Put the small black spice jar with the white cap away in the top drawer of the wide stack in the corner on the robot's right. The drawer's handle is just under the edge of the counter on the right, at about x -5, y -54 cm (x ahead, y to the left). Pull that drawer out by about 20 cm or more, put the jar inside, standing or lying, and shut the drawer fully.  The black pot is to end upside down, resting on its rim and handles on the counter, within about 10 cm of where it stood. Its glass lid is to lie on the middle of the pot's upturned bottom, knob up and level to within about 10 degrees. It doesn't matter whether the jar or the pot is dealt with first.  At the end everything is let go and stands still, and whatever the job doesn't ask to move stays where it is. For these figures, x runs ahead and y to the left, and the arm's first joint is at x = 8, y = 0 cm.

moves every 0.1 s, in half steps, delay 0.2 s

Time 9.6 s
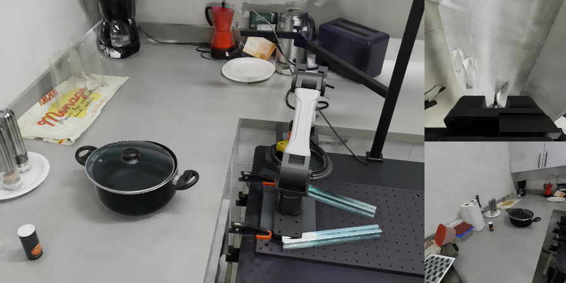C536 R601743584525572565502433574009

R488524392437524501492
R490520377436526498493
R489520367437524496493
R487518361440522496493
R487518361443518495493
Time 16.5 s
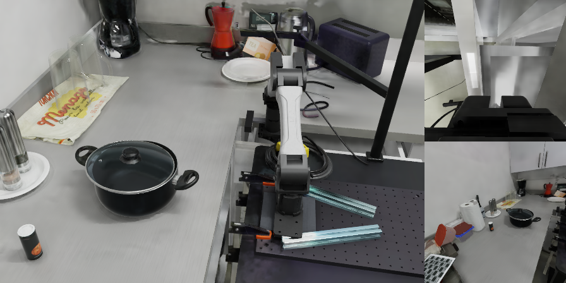C536 R567743573503599514516486598000

R472504373451502518500
R470502356443502518500
R468500343438502520500
R467498345437502517500
R468494350440504516500
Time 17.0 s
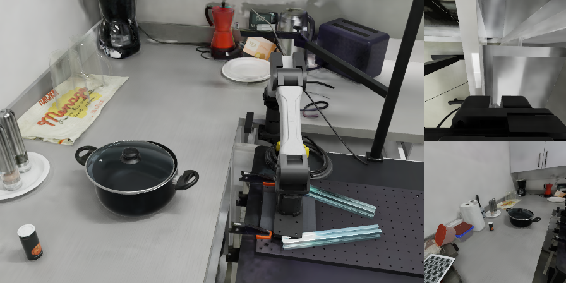C536 R566743568501600506516494599000

R473492371450504515500
R478492390458504513500
R481492408465504510500
R484490424472504509500
R489480466491504504500
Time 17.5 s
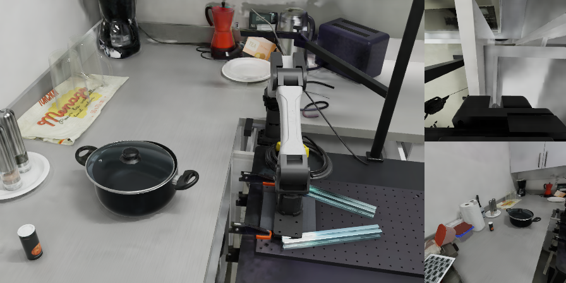C536 R564744556496599489516511598000

R492470502508504498500
R494468510509504496500
R490440517511504493500
R487414523515502490500
R486386529517502487500
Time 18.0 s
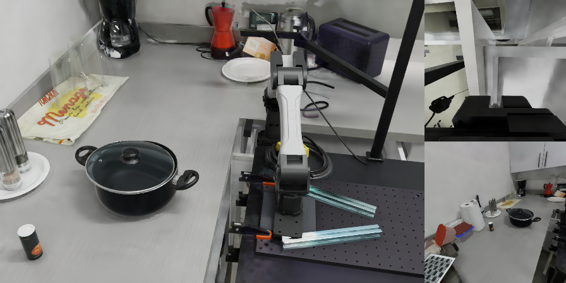C536 R563743553496599488517513598000

R487372531520500486500
R488370537521502484500
R490372538522502485500
R489372540523502483540
R489368540525502484540
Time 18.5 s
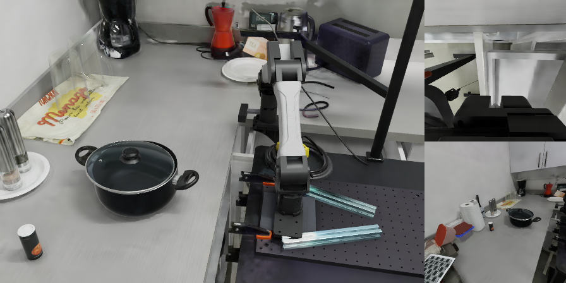C536 R560725557502600494517505598000

R486366545526502487540
R484366548529502489540
R488400537523502492528
R495436520516502496518
R500464507509502496500
